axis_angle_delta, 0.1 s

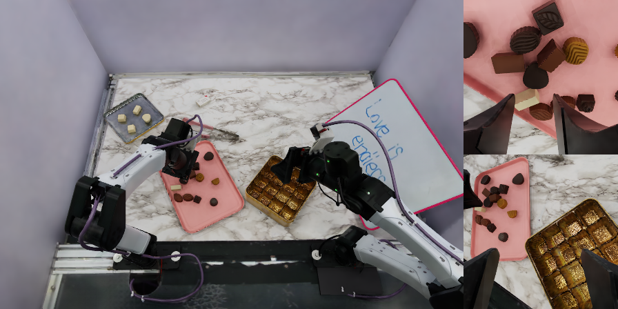R 212 -119 209, 71 55 -45, 37 -83 -43, 88. L 256 209 62, 31 -12 -94, -36 -93 0, 41. Camera -176 45 953, 50 0 -87, -1 -100 0

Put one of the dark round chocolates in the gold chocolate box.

right position: 0.0 0.0 0.0; rotation: 0.18 -0.78 -0.60 0.1
left position: 0.1 0.0 0.0; rotation: 0.17 -0.91 -0.39 0.4; gripper: 4.1
